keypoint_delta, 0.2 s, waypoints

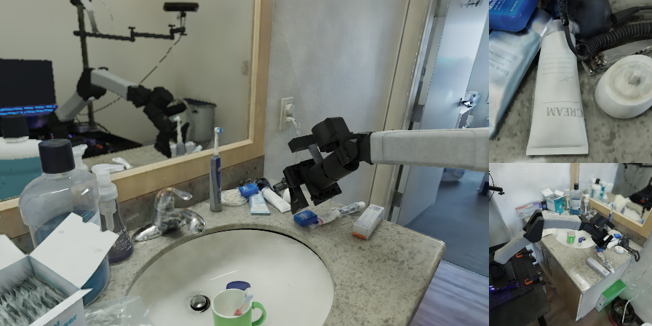R 170 354 676, -35 69 63, 84 -6 54, 74. Camera 396, 1 34 94, 100 -4 0

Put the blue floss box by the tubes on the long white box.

R501503499501502499501502499
